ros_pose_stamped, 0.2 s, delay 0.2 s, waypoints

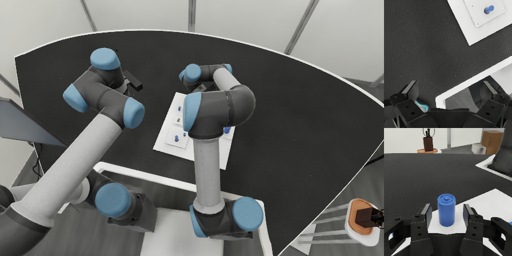R 466 -152 94, -62 -70 -36, -74 67 -1, 44. L 326 259 295, -3 2 -100, -64 -77 0, 85. Camera -124 -36 1061, 47 2 -88, 9 -100 2
right_pose: {position: {x: 0.4663, y: -0.1518, z: 0.0938}, orientation: {x: 0.333, y: -0.754, z: 0.235, w: 0.515}}
right_gripper: {position: 0.0440}
left_pose: {position: {x: 0.3258, y: 0.2593, z: 0.2952}, orientation: {x: -0.940, y: 0.340, z: 0.017, w: 0.005}}
left_gripper: {position: 0.0850}

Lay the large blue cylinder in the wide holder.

right_pose: {position: {x: 0.4675, y: -0.1531, z: 0.0836}, orientation: {x: 0.340, y: -0.744, z: 0.238, w: 0.523}}
right_gripper: {position: 0.0442}
left_pose: {position: {x: 0.3258, y: 0.2593, z: 0.2951}, orientation: {x: -0.940, y: 0.340, z: 0.017, w: 0.005}}
